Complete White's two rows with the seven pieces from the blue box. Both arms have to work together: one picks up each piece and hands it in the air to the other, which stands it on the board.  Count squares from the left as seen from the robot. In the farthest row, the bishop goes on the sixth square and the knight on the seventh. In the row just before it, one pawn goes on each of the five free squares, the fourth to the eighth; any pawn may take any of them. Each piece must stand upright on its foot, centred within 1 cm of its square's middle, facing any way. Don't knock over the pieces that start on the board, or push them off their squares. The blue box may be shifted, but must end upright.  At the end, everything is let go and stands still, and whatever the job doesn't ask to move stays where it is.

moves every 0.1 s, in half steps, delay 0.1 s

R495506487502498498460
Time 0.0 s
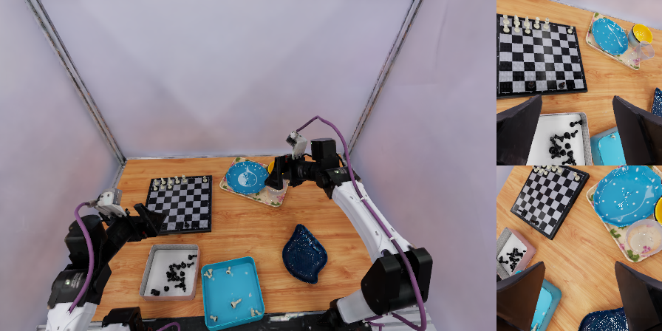C548 R523655374431549553572537559087 L429656340522530593592463490086

R489512475503498497460
R474532433506484491461
R460534398514470485487
R449536371522448476492
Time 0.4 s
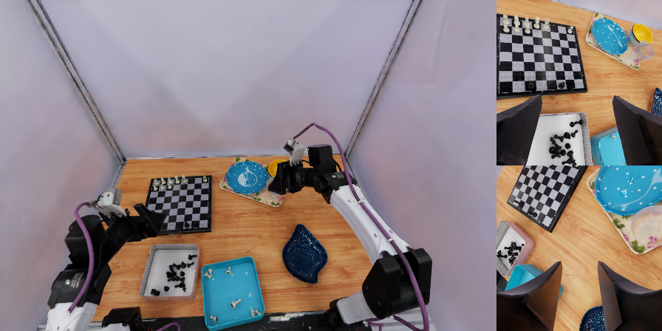C548 R521662368432554549572538559040 L429656340522530593592463490086

R447536365529430472500
R450546368529416464500
R455560365526408459500
R457562365523400454500
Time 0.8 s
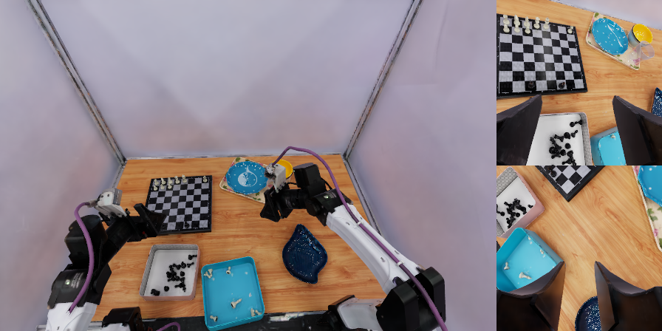C548 R512669348426560531552522582036 L429656340522530593592463490086

R463562368523398454500
R466562373523398452500
R466560381523400452500
R459552382524404456500
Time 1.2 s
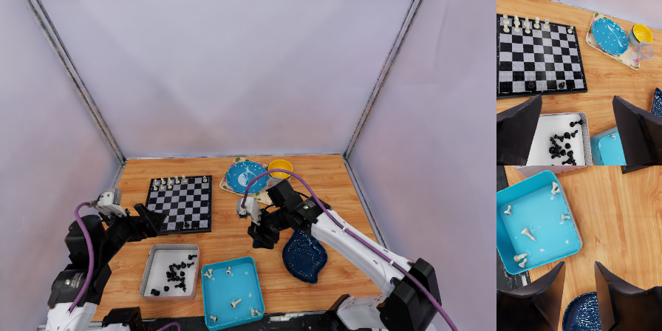C548 R504679326433574500508508599036 L429656340522530593592463490086

R453546384525408461500
R447546381524420468500
R443548382520430474500
R453550403515452481500
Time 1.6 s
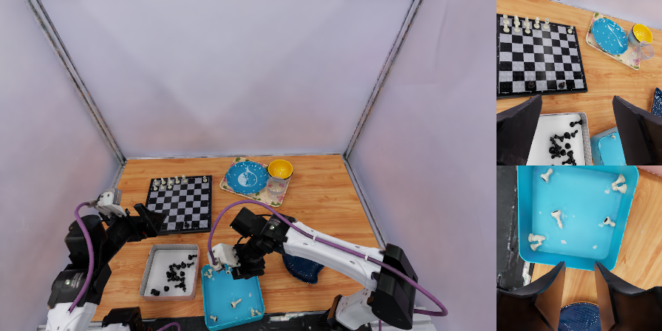C548 R496689305455587479462502592036 L429656340522530593592463490086

R462550426511468488500
R477538466507484495500
R488532489506494499500
R498522502
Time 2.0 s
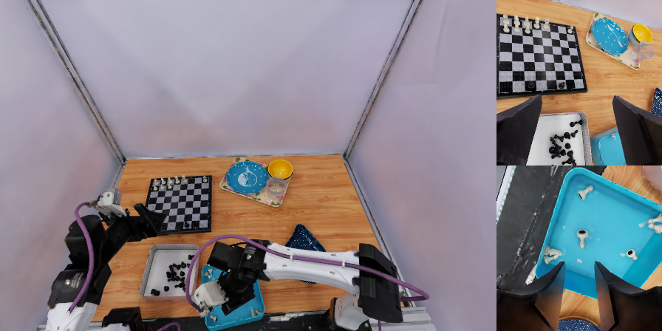C548 R491696292466591475444502583036 L429656340522530593592463490086

R498514502
R497506503
R497504503
R500506502
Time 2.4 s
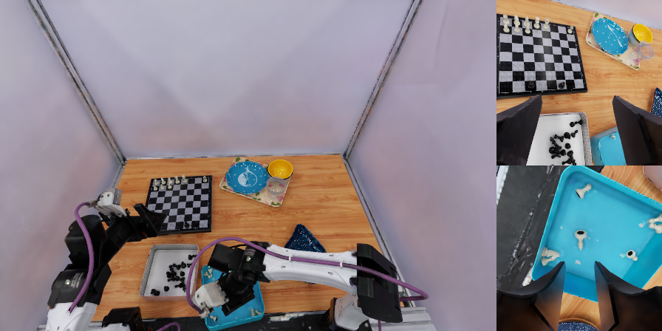C548 R491698293466591476444501583036 L429656340522530593592463490086

R500506500
R500504500
hold
hold
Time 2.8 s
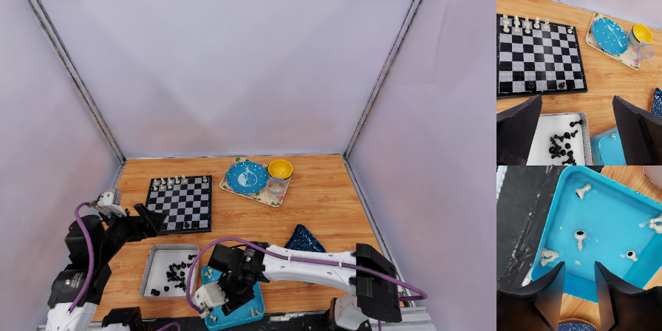C548 R491699293466591476444501583036 L429656340522530593592463490086

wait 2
R482524498501502504500
R464548496502502509500
R466546496502504509500
R473550494501502506500
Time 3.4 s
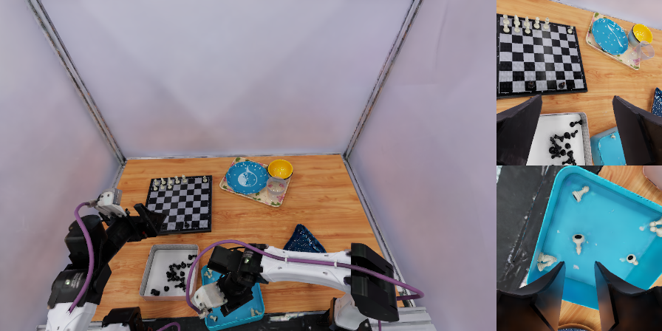C548 R490703293466591477444501583036 L429656340522530593592463490086

R477540495501502506500
R482528496501500506500
R487532493
R490530491500500502500
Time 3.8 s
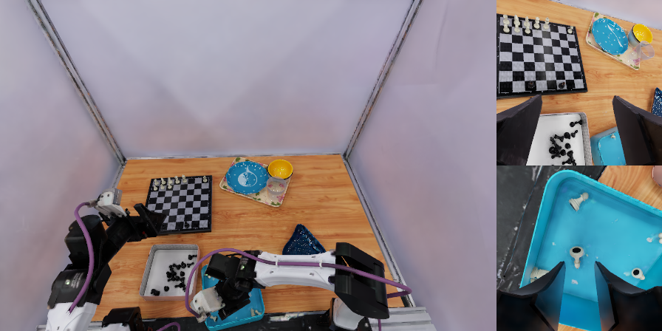C548 R488710292465591477445500583036 L429656340522530593592463490086

R491522494
R491524494
R493520494
R494516492
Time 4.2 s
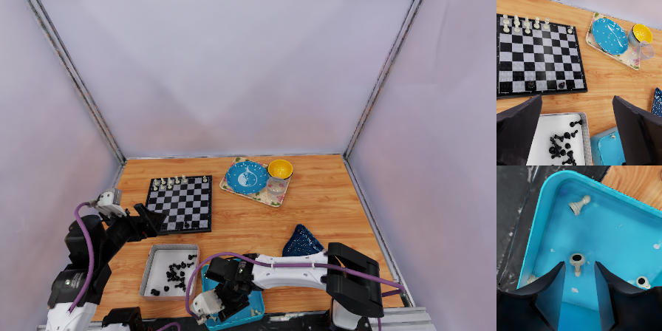C548 R487714292465591477445500583036 L429656340522530593592463490086

R497516493
R497516493500500500500
R497512495
R499514496
